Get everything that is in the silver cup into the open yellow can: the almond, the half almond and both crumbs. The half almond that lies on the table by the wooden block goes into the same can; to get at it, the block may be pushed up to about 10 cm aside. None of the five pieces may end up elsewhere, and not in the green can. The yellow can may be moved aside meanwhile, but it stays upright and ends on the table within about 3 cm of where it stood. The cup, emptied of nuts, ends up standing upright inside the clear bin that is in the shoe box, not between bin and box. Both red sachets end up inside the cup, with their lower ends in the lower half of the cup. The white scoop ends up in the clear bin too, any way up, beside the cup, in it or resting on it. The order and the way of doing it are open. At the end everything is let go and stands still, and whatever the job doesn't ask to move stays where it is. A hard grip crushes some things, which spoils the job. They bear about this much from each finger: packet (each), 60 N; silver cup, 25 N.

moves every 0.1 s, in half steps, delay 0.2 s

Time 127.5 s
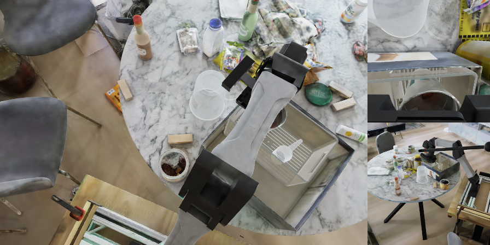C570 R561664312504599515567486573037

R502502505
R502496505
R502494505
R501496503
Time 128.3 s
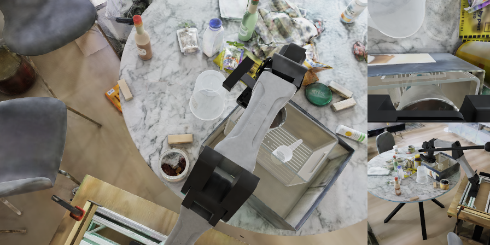C570 R562666313504599515567487573037

R499474497503500497500
R498446499509500495500
R498414499512500492500
R500382500516500487500
R491360485519500486500
R479354469519500486500
R470370454514500489500
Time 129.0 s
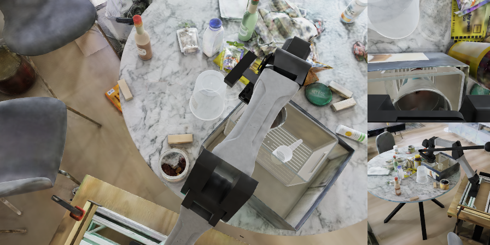C570 R563659315507598520567481572037

R468390453511500490500
R473436462
R479476473
R486500483492500503500
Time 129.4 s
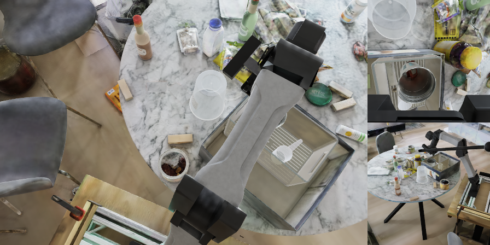C570 R561639312514594531565468569037

R487506484492500503500
R489504486492500503500
R490504489495500502500
R491502490
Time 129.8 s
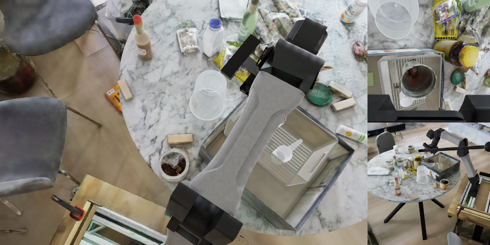C570 R560637311514594531565468569037

R494502493
R497498492
R498496495
R499492497
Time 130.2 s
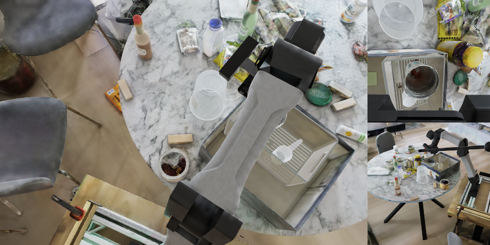C570 R559638310513595529565470570037

R501492498
R500492500
R500492500
R500492500
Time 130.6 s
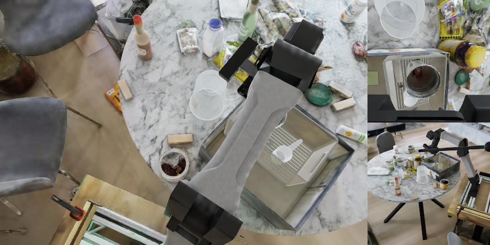C570 R559639309513595528565471570037

R502492501
R501496503
hold
hold
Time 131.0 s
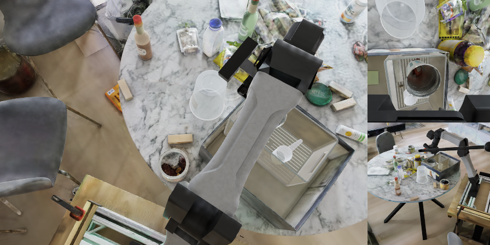C570 R559638309513595528565470570037

hold
hold
hold
hold
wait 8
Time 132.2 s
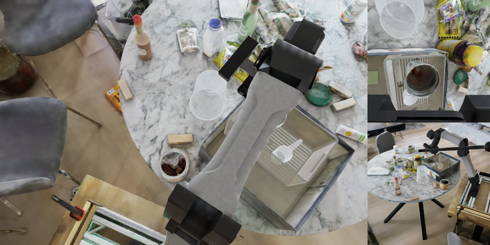C570 R559637309513595529565470570037

hold
hold
hold
hold
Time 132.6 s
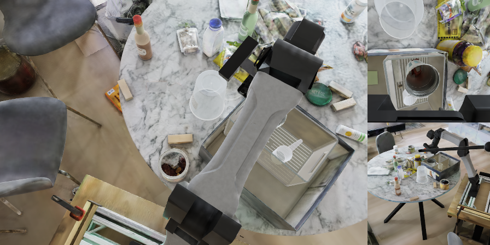C570 R559637309513595529565469570037

done
